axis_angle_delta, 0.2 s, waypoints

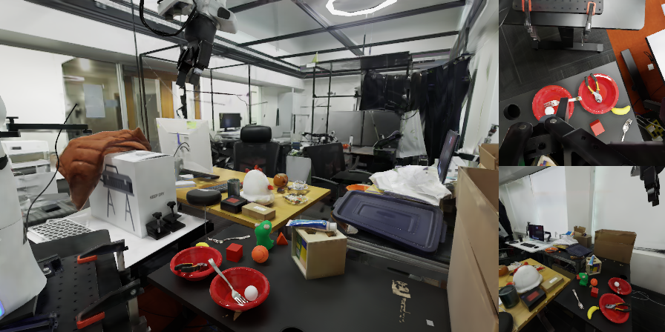R 402 69 622, -33 6 -94, 0 100 6, 88. Camera 151 -569 546, 57 80 -21, 81 -58 -1

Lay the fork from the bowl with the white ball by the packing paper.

position: 0.4 -0.7 -1.7; rotation: 0.04 0.07 -1.00 1.7
